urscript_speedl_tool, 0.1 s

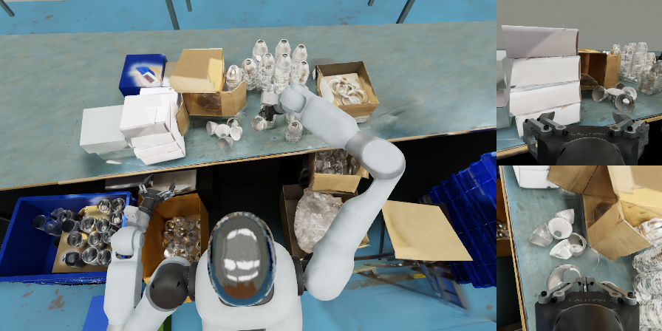R 31 974 720, -38 83 41, 17 -37 91, 4. L -367 1018 447, 21 27 94, 98 -2 -21, 101. Camera 1166, -2 90 44, 100 2 0

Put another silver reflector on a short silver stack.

speedl(in_tool([-0.088, 0.209, 0.049, -0.08, 0.14, -0.02]), a=5) # right
rq_move(255) # right
speedl(in_tool([0.000, 0.000, 0.000, 0.00, 0.00, 0.00]), a=5) # left
rq_move(0) # left
